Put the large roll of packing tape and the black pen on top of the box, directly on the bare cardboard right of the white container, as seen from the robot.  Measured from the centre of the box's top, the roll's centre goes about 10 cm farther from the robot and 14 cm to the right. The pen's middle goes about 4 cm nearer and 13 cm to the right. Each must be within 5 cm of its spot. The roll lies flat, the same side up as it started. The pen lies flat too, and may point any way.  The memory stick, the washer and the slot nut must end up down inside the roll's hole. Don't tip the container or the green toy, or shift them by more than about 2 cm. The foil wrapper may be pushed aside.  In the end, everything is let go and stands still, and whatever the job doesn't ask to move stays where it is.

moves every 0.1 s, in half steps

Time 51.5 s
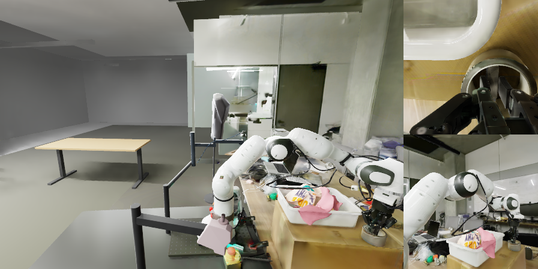C511 R694654436487599499598513487013e592562473

R511526497
R513520498
R513516498498500495514
R513516498498500495507
R511516497498500495507
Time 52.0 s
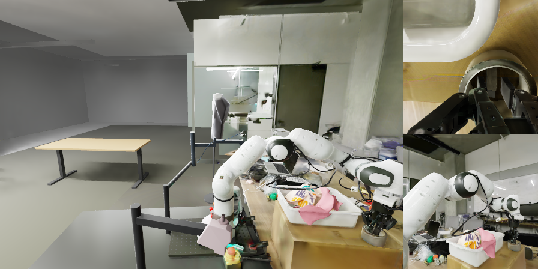C511 R695656436488599498598512487020e593562473

R508514498
R505510498
R503504499
hold
hold
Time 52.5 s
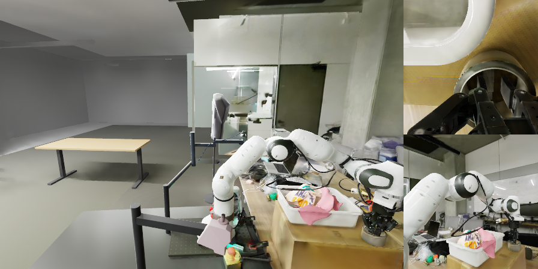C511 R696657436489599498599510487020e593562473

hold
R502466501
R502434501
R503388502
R498350503
R483332518503492504500
R469330531505482503500
